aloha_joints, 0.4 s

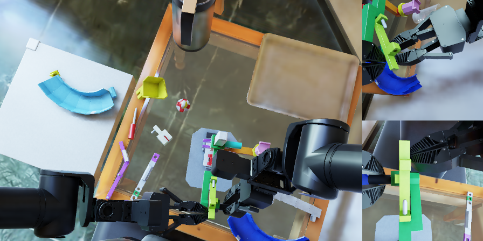R joints -77 -20 144 -88 -61 15 28, 185 -101 132, -47 24 -85, 88 18 -44, 15. L joints -9 40 -82 -83 12 -19 0, 151 -44 156, 23 -87 -43, -97 -26 0, 0. Camera 172 16 1086, 18 6 -98, 31 -95 0
[-0.154, 0.694, -1.429, -1.448, 0.218, -0.331, -0.006, 0.00, -1.345, -0.350, 2.517, -1.542, -1.060, 0.266, 0.496, 0.16]

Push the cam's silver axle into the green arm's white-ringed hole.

[-0.154, 0.694, -1.429, -1.448, 0.218, -0.331, -0.006, 0.01, -1.334, -0.338, 2.477, -1.556, -1.052, 0.321, 0.488, 0.00]
